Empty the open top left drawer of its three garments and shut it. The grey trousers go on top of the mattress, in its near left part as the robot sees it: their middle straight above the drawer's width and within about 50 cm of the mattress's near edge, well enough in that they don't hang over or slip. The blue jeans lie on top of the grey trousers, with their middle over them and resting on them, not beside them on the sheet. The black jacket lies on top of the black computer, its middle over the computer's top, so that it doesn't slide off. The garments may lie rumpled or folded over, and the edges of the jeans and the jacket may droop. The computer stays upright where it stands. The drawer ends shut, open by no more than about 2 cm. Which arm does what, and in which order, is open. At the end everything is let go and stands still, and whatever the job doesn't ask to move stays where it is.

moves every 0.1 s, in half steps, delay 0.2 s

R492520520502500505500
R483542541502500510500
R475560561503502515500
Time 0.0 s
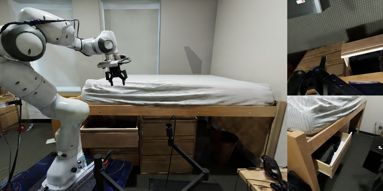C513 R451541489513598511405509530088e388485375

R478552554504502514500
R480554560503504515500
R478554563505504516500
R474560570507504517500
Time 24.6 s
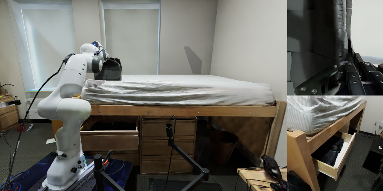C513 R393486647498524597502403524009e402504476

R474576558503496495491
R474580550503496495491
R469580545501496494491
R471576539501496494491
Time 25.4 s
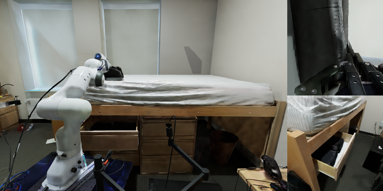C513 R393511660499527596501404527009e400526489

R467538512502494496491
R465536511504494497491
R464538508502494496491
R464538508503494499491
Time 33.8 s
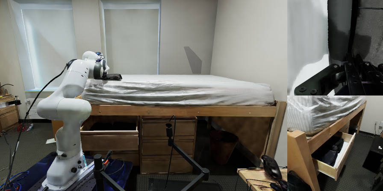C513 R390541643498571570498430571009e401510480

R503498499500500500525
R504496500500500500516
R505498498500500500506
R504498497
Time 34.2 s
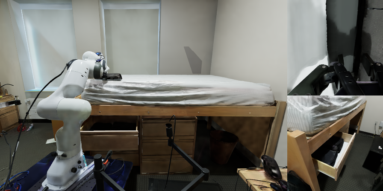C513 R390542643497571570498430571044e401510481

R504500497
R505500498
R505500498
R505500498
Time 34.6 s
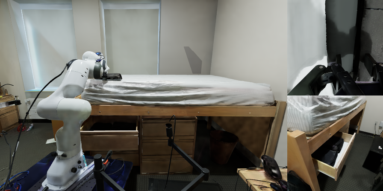C513 R389542643497571570498430571043e401510481

R505500498
R504500497
hold
hold
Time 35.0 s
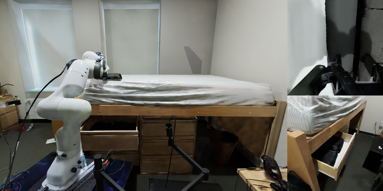C513 R390542643497571570498430571043e401510481

hold
hold
hold
hold
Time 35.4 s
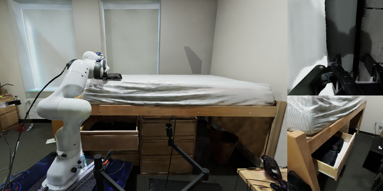C513 R390542643497571570498430571043e401510481

hold
hold
hold
hold
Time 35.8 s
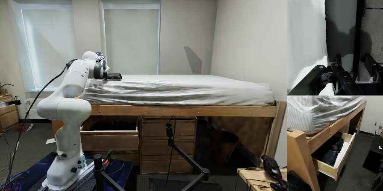C513 R390542643497571570498430571043e401510481

hold
hold
hold
hold
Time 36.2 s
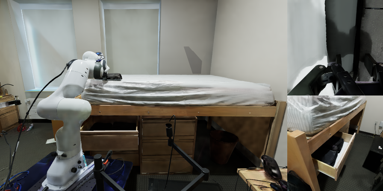C513 R390542643497571570498430571043e401510481

hold
hold
hold
hold
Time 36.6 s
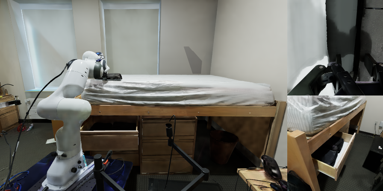C513 R390542643498571570498430571043e401510480

hold
hold
hold
hold
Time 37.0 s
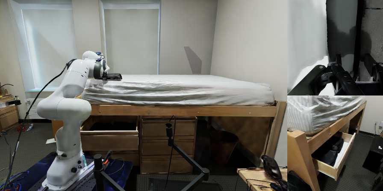C513 R390542643498571570498430571043e401510480

hold
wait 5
R500464470
R499428438
R498420413
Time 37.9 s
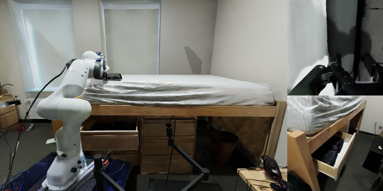C513 R390541643498571570498430571043e401507478

R496424396
R495444389
R497472412
R495492411496498503500
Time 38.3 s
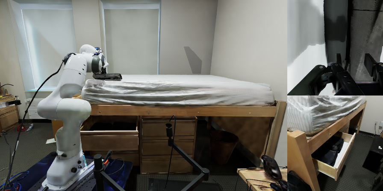C513 R390528632498571571497429570043e402498470

R494504409496496503500
R494508400499494502500
R496504417
R497502410500496500500
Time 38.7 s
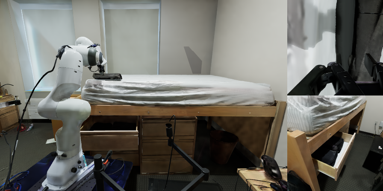C513 R389527621497572569496431572043e401488458

R496500405499496502500
R492500399499494502500
R496498418
R497498415
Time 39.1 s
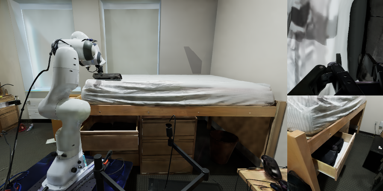C513 R388527608495573568495432573043e400482447

R497498412502496501500
R494500404502494501500
R496498421
R496504421503496499500
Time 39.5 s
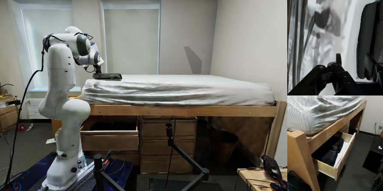C513 R387528596493574567493432573043e398478436

R496510418502494501500
R495518411502494501500
R496512430
R494520434501496498500
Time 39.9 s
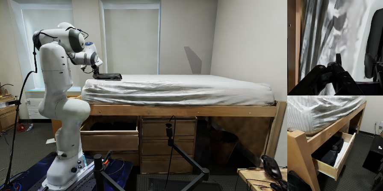C513 R385531584491575566491433574043e395475425

R492532435500496500500
R488544433499494502500
R490532450
R491540457499496502500
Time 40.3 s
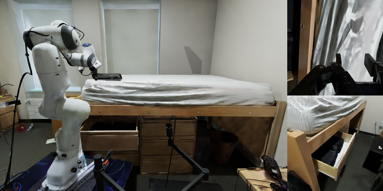C513 R385537573490576564489435576043e393475416

R489548465497498501500
R486562466495498502500
R489548478
R487552486496498503500
